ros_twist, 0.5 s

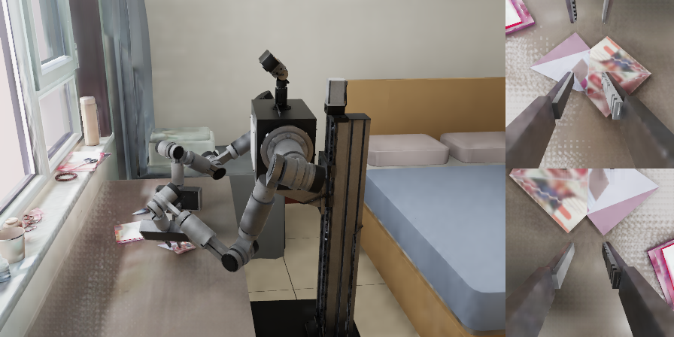R 438 -65 30, 1 -1 -100, 99 -15 1, 32. L 451 16 19, -9 -65 -76, -99 15 -1, 31. Base. Camera 263 1518 850, -5 -94 -34, -100 6 0

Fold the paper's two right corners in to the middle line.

right_twist: {linear: {x: -0.003, y: 0.003, z: -0.007}, angular: {x: 0.00, y: 0.01, z: 0.00}}
right_gripper: {position: 0.032}
left_twist: {linear: {x: 0.000, y: 0.000, z: 0.000}, angular: {x: 0.00, y: 0.00, z: 0.00}}
left_gripper: {position: 0.031}
cmd_vel: {linear: {x: 0.000, y: 0.000}, angular: {z: 0.000}}
